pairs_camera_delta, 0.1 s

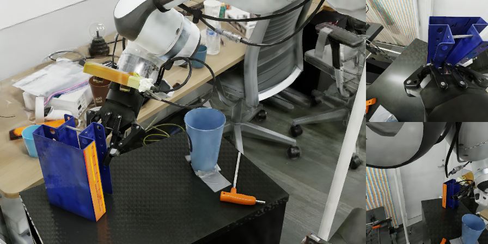R -168 73 967, -35 91 -21, -89 -26 36, 27. Camera 727, 0 -82 -58

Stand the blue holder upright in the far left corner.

position x=+0 y=+0 z=+0 rotation rx=+0.0 ry=-0.1 rz=+0.1 grip=+27
